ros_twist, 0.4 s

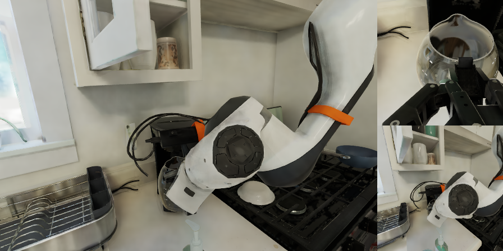R 503 444 196, 83 -21 -52, -24 -97 1, 29. Camera 60 682 465, 84 -49 -23, -51 -86 -4

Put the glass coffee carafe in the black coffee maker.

twist: {linear: {x: 0.102, y: -0.040, z: -0.007}, angular: {x: -0.01, y: 0.01, z: -0.04}}
gripper: {position: 0.000}
